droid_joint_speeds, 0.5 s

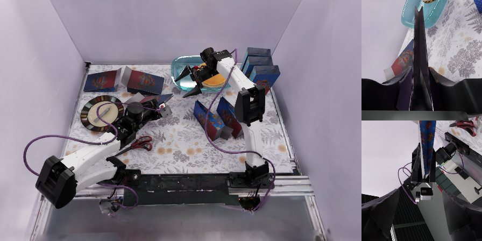R joints 23 132 125 -72 -69 51, 344 28 240, -31 88 -37, -50 -48 -72, 74. L joints -35 53 26 9 -3 47, 292 144 185, 81 -50 -30, -54 -46 -71, 29. Camera -220 27 942, 49 0 -87, 2 -100 1

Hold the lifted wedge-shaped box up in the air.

[0.00, 0.01, 0.01, -0.02, -0.01, 0.01, 0.19, 0.00, 0.00, -0.01, 0.02, -0.01, 0.01, 1.00]
